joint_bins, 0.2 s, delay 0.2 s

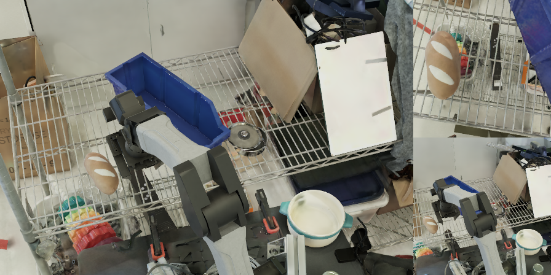R joints 19 119 99 -41 4 4, 454 151 113, 48 9 -87, 24 -97 3, 63. Camera -358 177 1116, 65 -15 -74, -22 -98 0

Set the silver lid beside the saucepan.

118 126 126 129 123 120 217
